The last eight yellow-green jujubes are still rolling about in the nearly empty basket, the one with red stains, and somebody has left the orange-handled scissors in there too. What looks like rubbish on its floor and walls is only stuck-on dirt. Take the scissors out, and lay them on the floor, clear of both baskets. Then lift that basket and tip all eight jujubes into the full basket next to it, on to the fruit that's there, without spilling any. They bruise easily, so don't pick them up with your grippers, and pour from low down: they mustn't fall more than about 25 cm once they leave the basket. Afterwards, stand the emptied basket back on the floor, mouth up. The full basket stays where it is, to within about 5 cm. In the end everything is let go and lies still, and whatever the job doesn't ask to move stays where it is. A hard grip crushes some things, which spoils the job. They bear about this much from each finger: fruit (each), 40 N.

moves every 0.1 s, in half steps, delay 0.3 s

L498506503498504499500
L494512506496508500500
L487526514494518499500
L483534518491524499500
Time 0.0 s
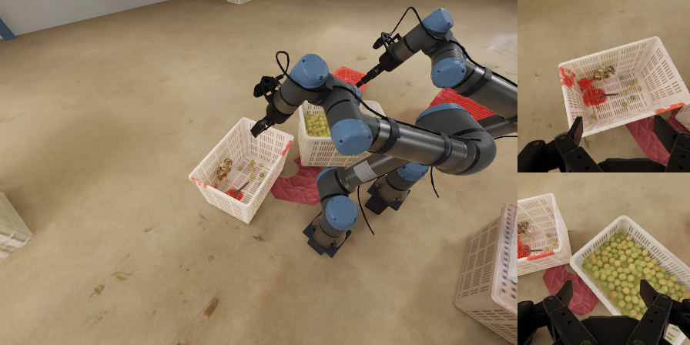C553 R610624472462586534569501573087 L499627396465587533570501571088

L476548525488536497489
L474556529485542498489
L466570534481550496483
L464574537479552497493
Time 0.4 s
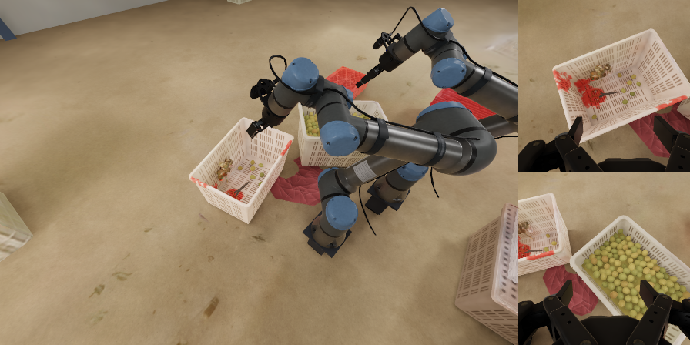C553 R610624472462586534569501573087 L497631398469589533578504562087

L461578540477556496486
L462576541479556497493
L461576540480558495486
L462578541479556497493
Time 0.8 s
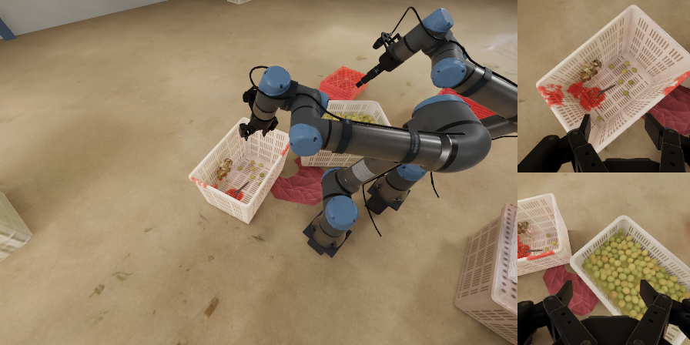C553 R610624472462586534569501573087 L491644404482594530594507534070

L461576540479556497486
L461578540479556497493
L459576539480558495487
L461578540479558497493
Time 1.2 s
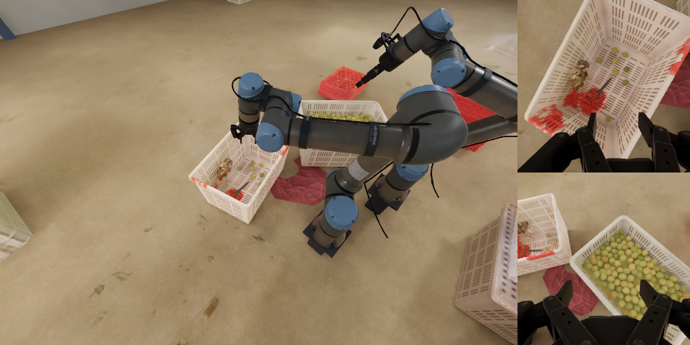C553 R610624472462586534569501573087 L484659412494597522600507497056

L464580537480554498486
L465584535480550498492
L469592528484542495488
L473600526488536497495
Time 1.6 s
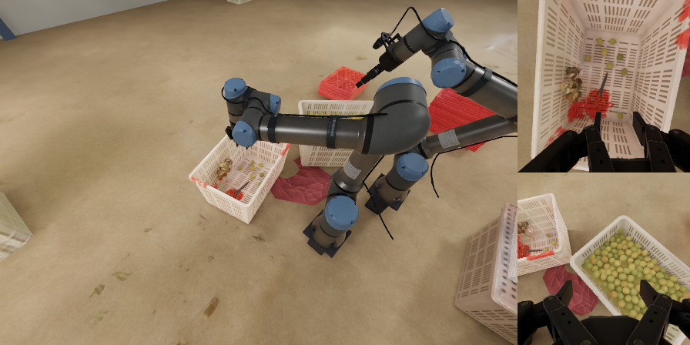C553 R610624472462586534569501573087 L477673419502600509592502461042

L481612517491526499495
L487622514493518500500
L494632506496510500500
L498638503
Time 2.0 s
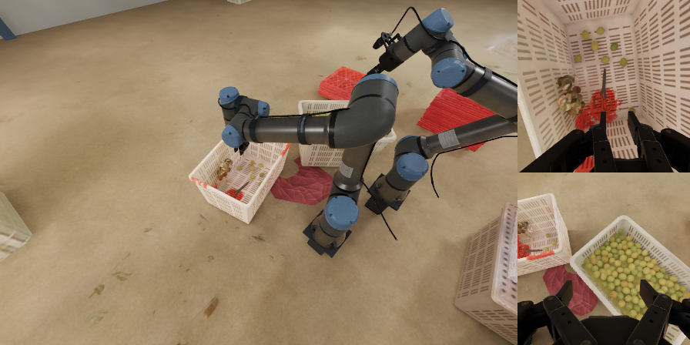C553 R610624472462586534569501573087 L472690424505600499579495439030

L501640498
L501636498
L501630498
L500626500
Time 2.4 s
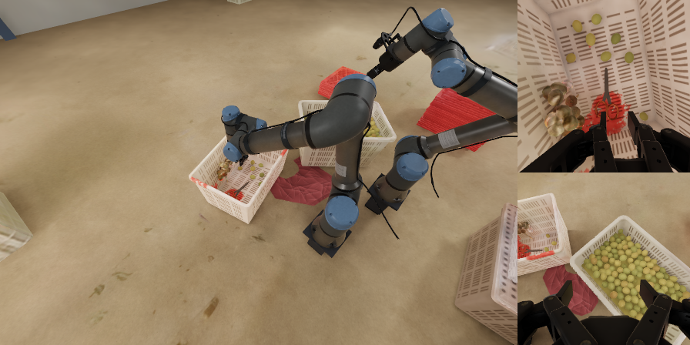C553 R610624472462586534569501573087 L470715426504600496575494434030

L500612500
L501600498
L501576498
L501562498
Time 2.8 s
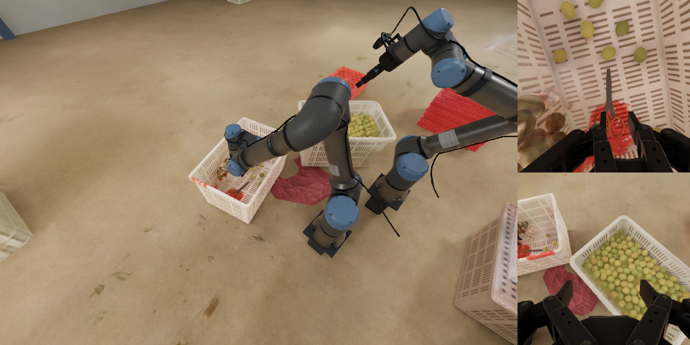C553 R610624472462586534569501573087 L470738426504600496575494434030

L500540500
L501530498
L500514500
L500508500
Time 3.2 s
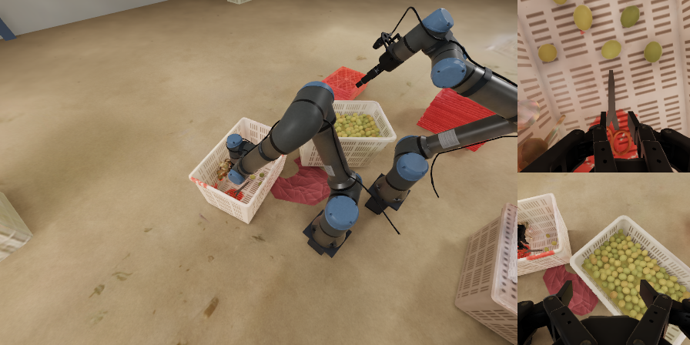C553 R610624472462586534569501573087 L470752425504600496575494434030

hold
hold
hold
hold
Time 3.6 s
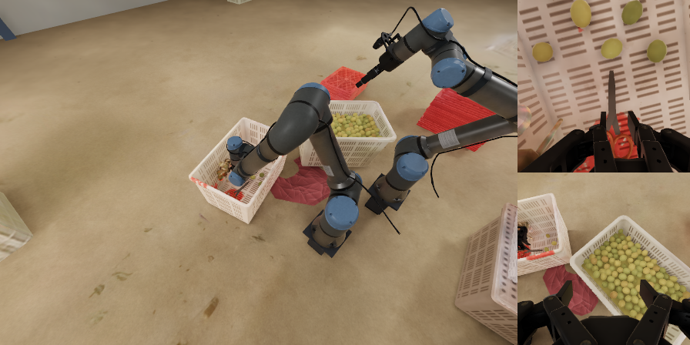C553 R610624472462586534569501573087 L471755425505600496575494434030

L500508500
L501516498
L501536498
L502550497
L502558497
L503556495498498499500
L502544497
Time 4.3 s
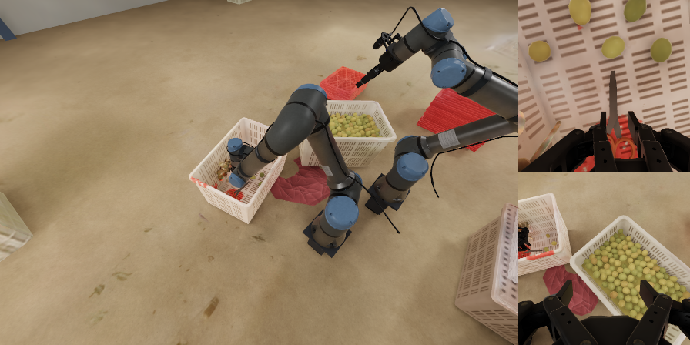C553 R610624472462586534569501573087 L470759425504600496575494434030

L501532498
L500518500
L500514500
L500508500
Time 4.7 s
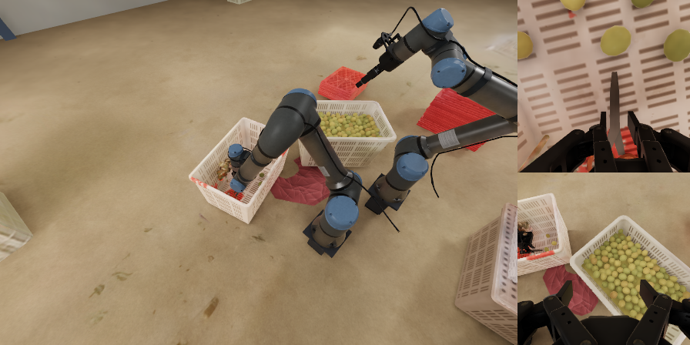C553 R610624472462586534569501573087 L471768425505600495575493434030

L500506500
hold
hold
hold
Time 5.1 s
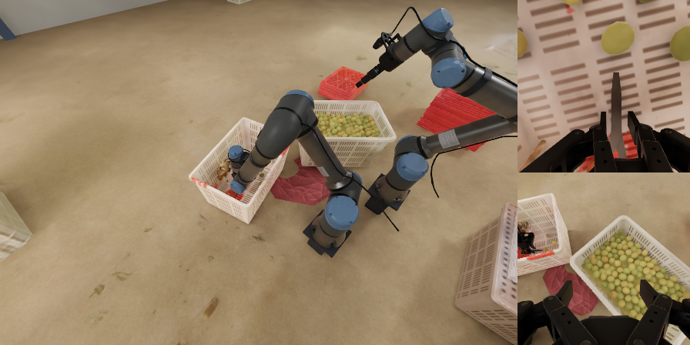C553 R610624472462586534569501573087 L471770425505600495575493434030

hold
L500502500500500500471
L500502500500500500471
L501502498501500498472
L501498498501500498486
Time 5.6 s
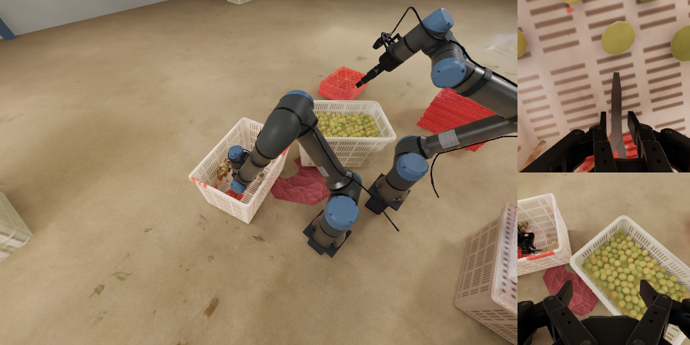C553 R610624472462586534569501573087 L471770425505600495575493434029

L501498498501500498486
L501498498500500500486
hold
hold
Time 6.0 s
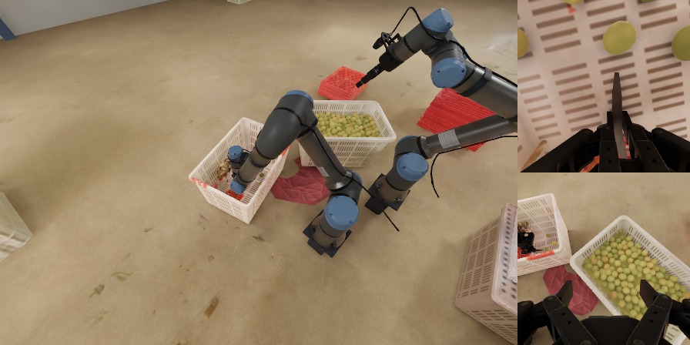C553 R610624472462586534569501573087 L470770425505600496575494434014

hold
hold
hold
hold
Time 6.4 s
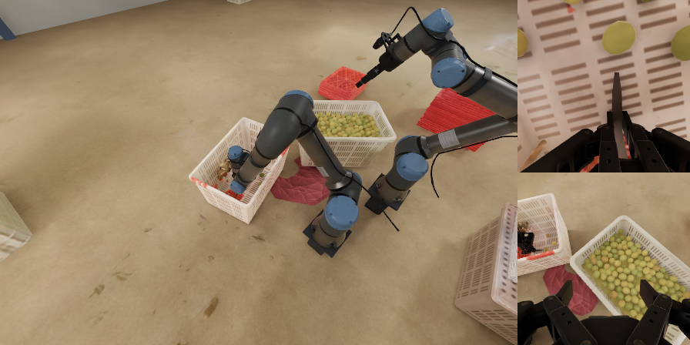C553 R610624472462586534569501573087 L471770425505600496575494434014

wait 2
L500496500
L500490500
L500470500
L499452502
L499422502
L499402502
L500376500
L500364500
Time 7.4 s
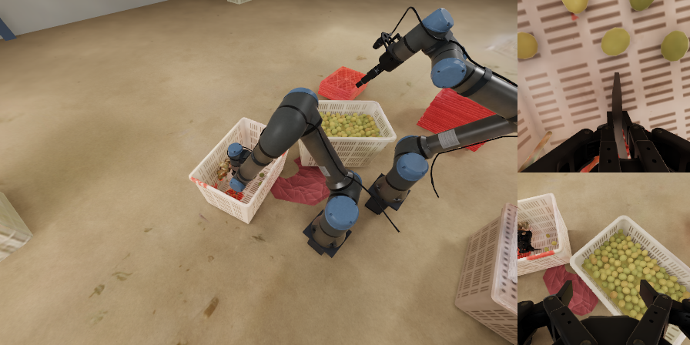C553 R610624472462586534569501573087 L471764425505600496575493434014

L499352502
L498350503
L498350503
L498352503
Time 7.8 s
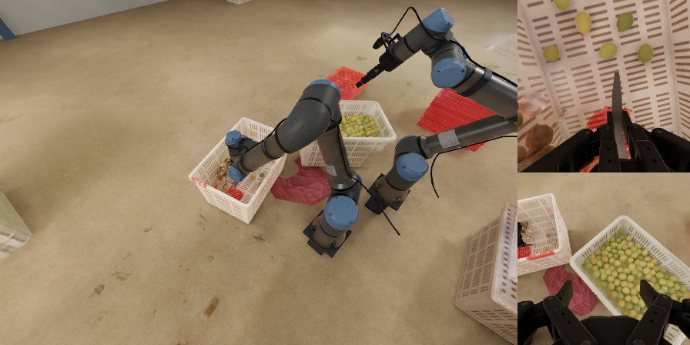C553 R610624472462586534569501573087 L471742425505600496575493434014

L498352499
L497354498
L492370482500496500490
L487388467500494500490
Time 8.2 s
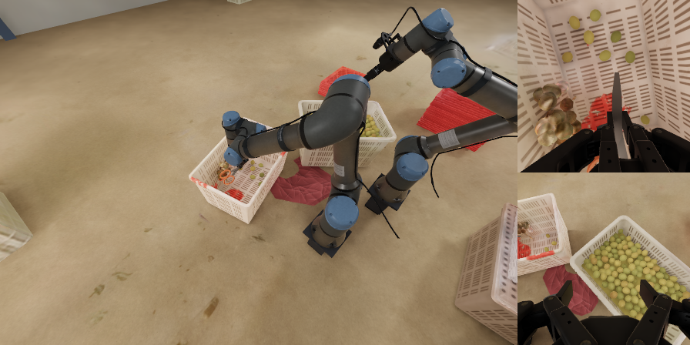C553 R610624472462586534569501573087 L471714425505600496575493434014

L477420436500488500490
L470438417500486500490
L461468389500480500490
L455484374500478500490
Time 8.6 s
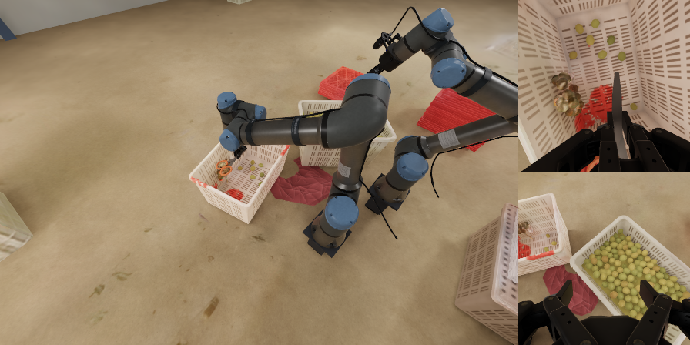C553 R610624472462586534569501573087 L469691420506600496577493437014

L453498362500476500490
L453500362499476502490
L454500360499476502490
L452500361500476500490
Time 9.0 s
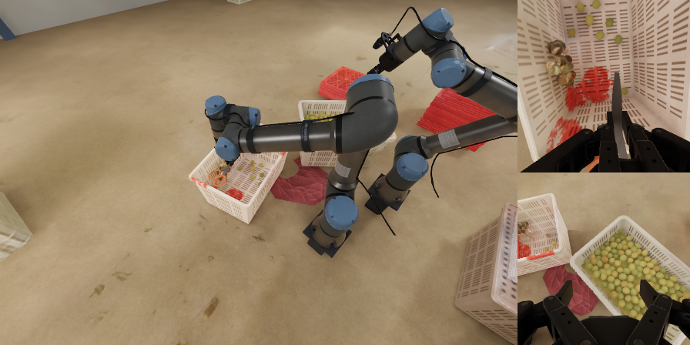C553 R610624472462586534569501573087 L462685400506600497584493447014

L452500361500476500490
L452500361500476500490
L452500361500476500490
L450500360500476500490
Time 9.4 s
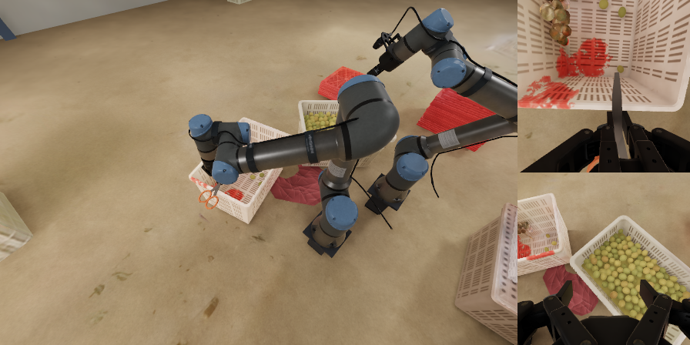C553 R610624472462586534569501573087 L454685374506600497592493460014

L452508363500476500490
L455516367500478500490
L457538383500480500490
L462556394500482500490
